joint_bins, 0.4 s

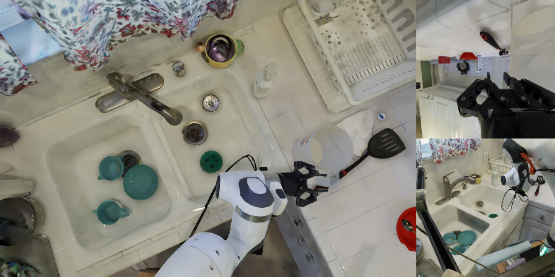R joints 49 40 -57 -128 -75 136 154, 538 -265 137, 15 -95 -27, 99 15 1, 43. Camera 529 94 1027, 11 2 -99, 13 -99 0

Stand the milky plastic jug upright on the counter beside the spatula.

137 122 128 124 133 121 125 127
